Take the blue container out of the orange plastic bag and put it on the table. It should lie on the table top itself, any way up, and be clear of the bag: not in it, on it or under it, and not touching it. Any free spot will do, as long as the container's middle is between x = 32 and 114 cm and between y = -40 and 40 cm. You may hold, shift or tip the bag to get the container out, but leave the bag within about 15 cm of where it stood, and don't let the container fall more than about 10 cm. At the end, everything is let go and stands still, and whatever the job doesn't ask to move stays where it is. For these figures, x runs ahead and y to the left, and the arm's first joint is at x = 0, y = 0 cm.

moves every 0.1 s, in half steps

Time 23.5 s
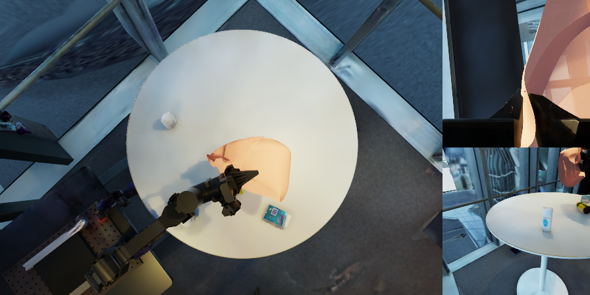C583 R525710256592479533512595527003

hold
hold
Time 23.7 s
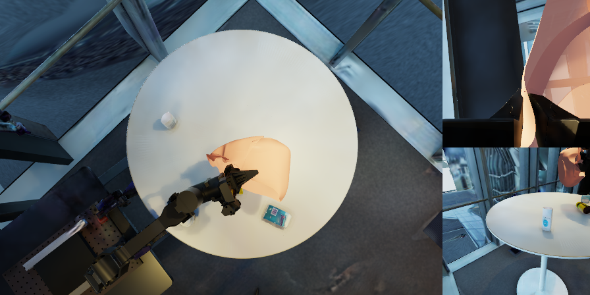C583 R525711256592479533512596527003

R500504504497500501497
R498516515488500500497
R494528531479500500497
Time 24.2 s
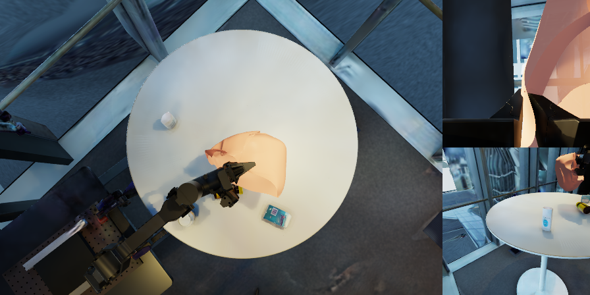C583 R523716262592484537511598515003

R479566566450500495497
R475576575444498494497
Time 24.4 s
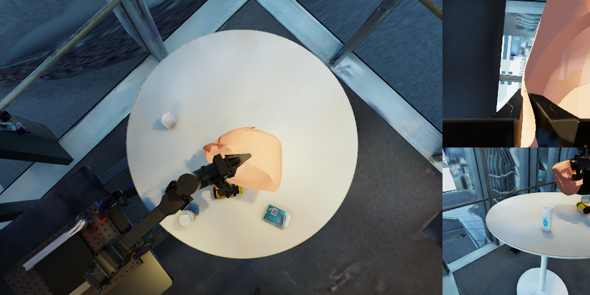C583 R521723268591490539512599498003

R468584578440494492497
R461590579439492491497
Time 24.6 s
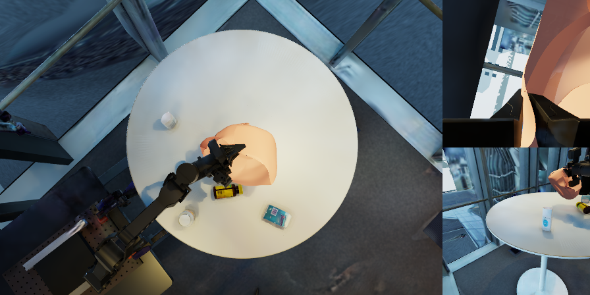C583 R518732276590497543515596478003

R457592579438492489497
R451590576436490488497
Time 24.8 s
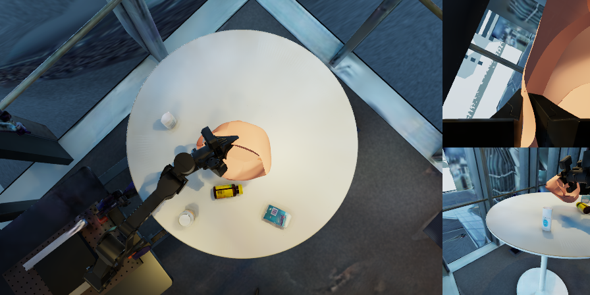C583 R512744286588505548520586453003

R451588569437488486497
R450582562441486486497
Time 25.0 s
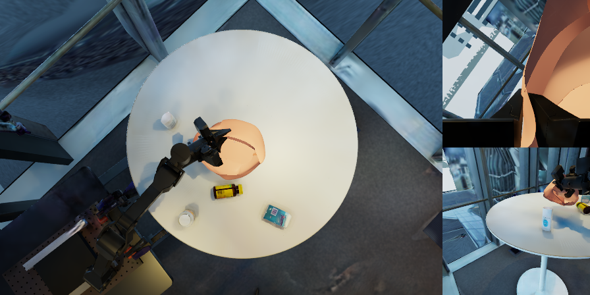C583 R506753293585512551527573437003

R451576555448486487497
R457566545454488488497
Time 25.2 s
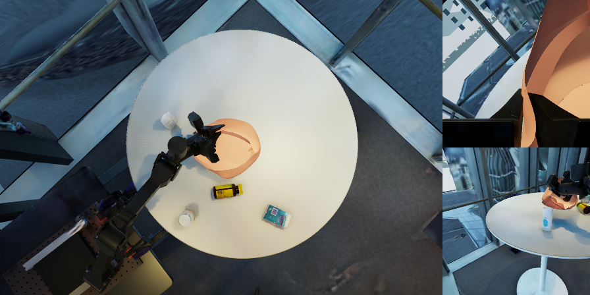C583 R501761298583518553534559427003

R462554536463488489497
R472538526473490492497
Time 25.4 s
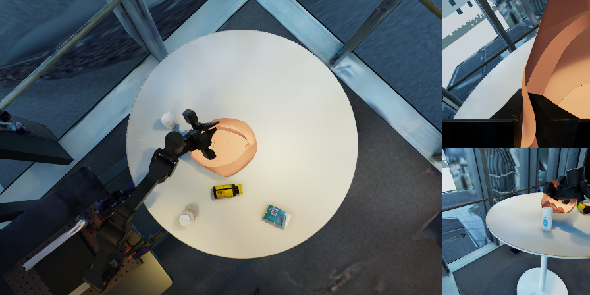C583 R497766301581522554539548422003

R485522515484496496497
R494506506495498497497
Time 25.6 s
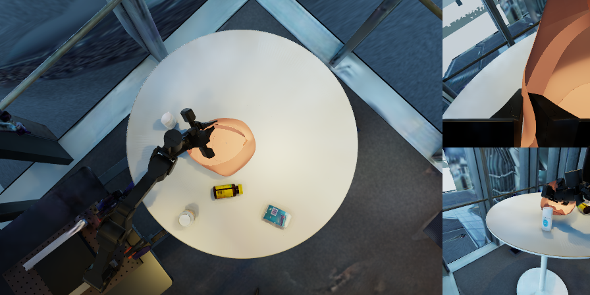C583 R496769302581524554541544420003

hold
hold
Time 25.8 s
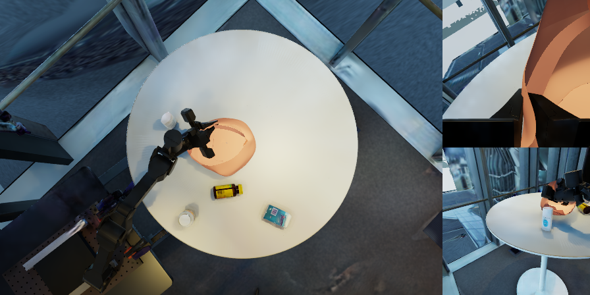C583 R496769302581523554541544420003

hold
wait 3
R500510500
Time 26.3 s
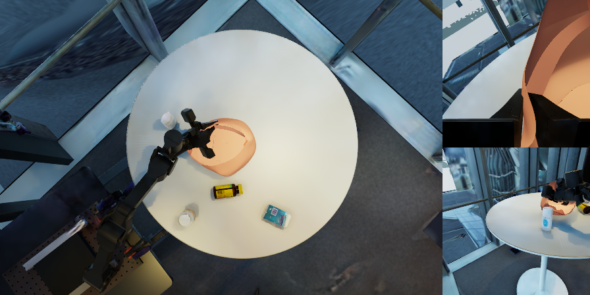C583 R496769302581523554541544420003

R500520500
R500522500
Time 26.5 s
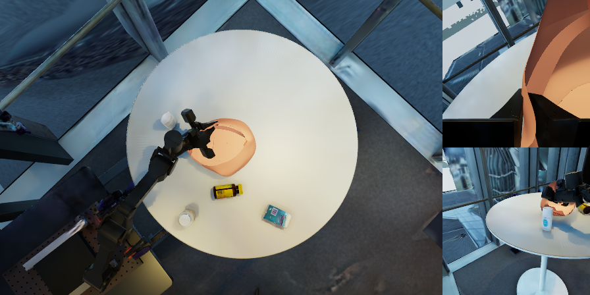C583 R496770302581523554541544420003

R500522500
R500516500
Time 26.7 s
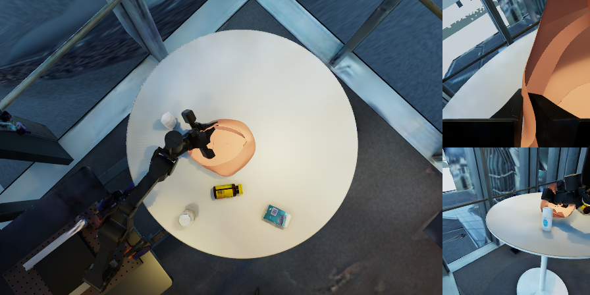C583 R496772302581523554541544420003

R500510500
R500504500500500500529
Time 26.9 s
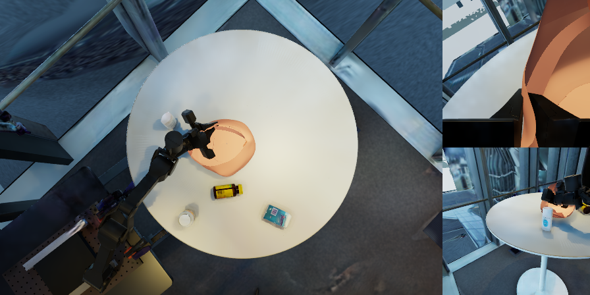C583 R496773302581523554541544420006

R500504500500500500529
R500504500497500501524
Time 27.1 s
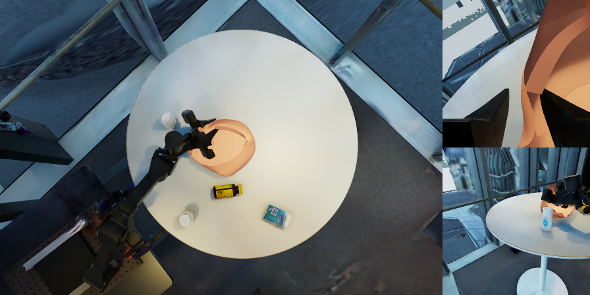C583 R496773302581523554541544420032

hold
hold
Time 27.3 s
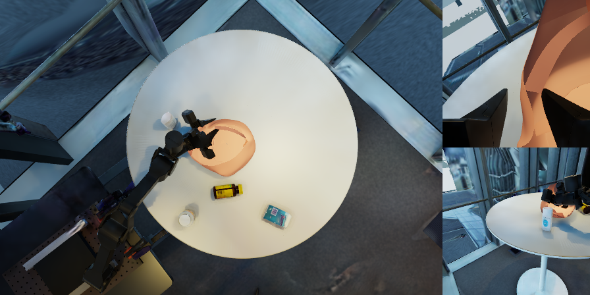C583 R496773302581523554541544420033

hold
hold
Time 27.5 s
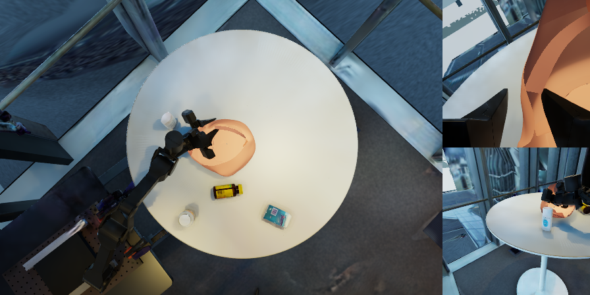C583 R496773302581523554541544420032

R498496492495496509510
R492490489491490516510
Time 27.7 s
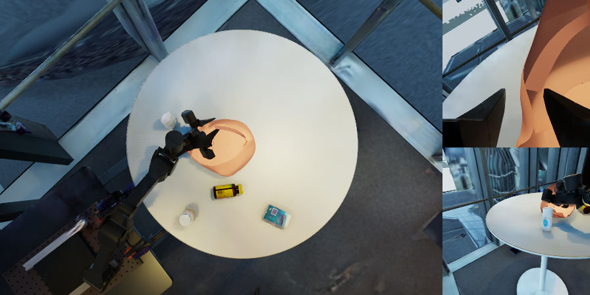C583 R496773301579527555541543420041

R485474478487486523505
R479460468486484525500
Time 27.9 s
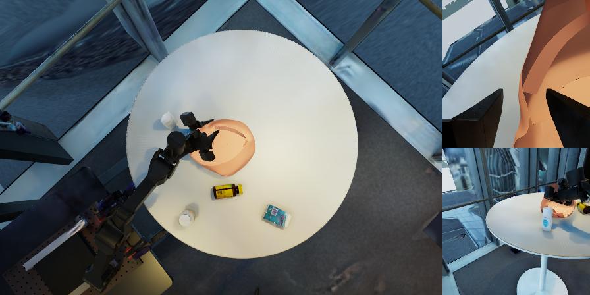C583 R494770298573536557541543420042

R471450457490490518500
R470442451496496507500
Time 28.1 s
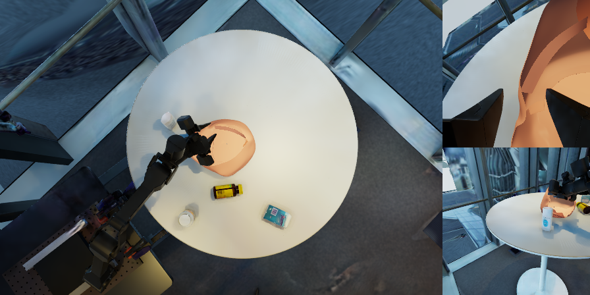C583 R492766295569542559542543420042

R466446449
R469444449
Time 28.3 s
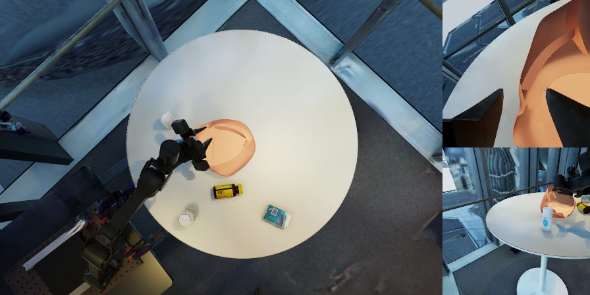C583 R488759289569542559541543420042

R469442449
R469442449
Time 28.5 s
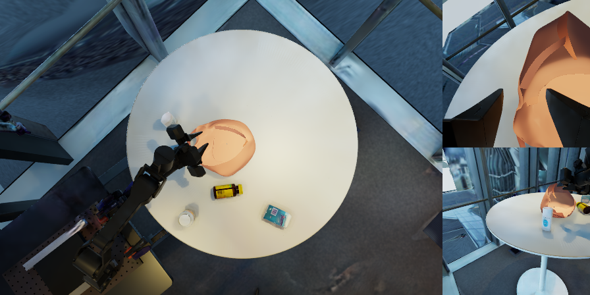C583 R485753284569542559541543420042

R481464469
R492490489
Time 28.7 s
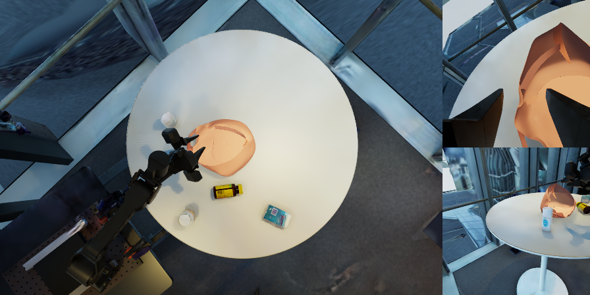C583 R483749282569542559541544420042

hold
hold
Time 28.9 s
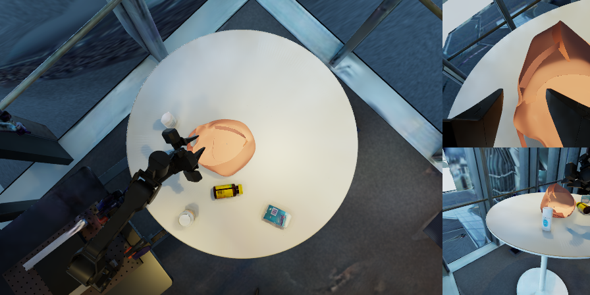C583 R483749281569542559541544420042

hold
hold
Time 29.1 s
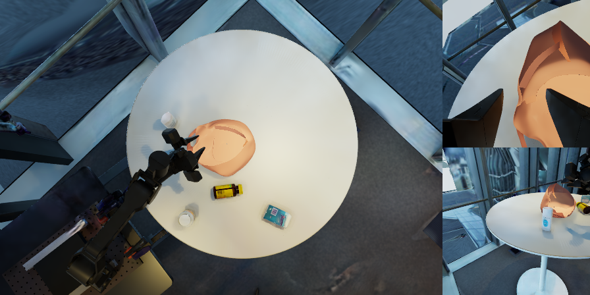C583 R483749281569542559541544420042

hold
hold
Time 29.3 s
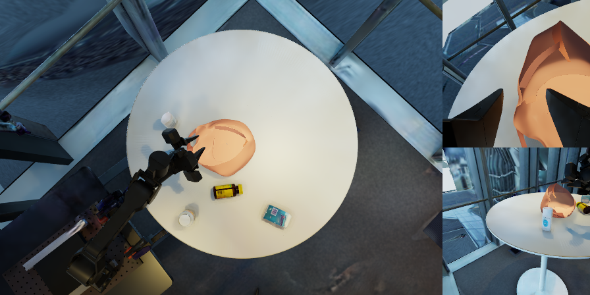C583 R483749281569542559541544420042

hold
hold
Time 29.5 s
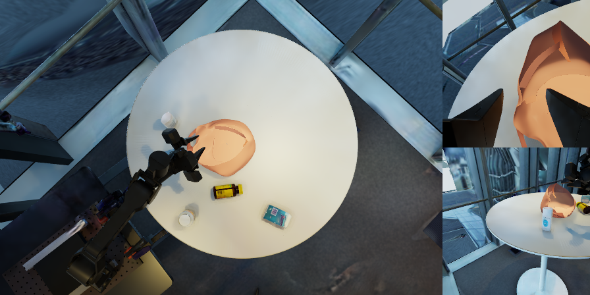C583 R483749281569542559541544420042

hold
hold
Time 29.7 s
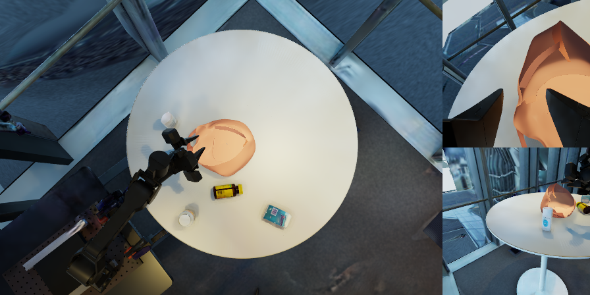C583 R483749281569542559541544420042

hold
hold
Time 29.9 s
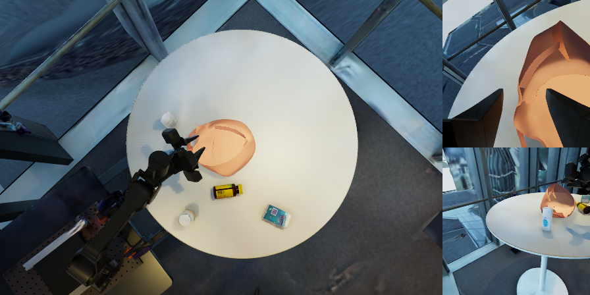C583 R483749281569542559541544420042

hold
hold
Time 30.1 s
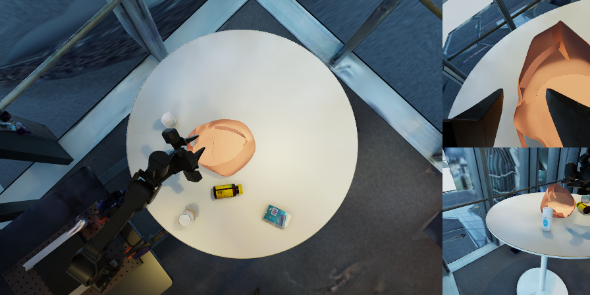C583 R483749281569542559541544420042

done
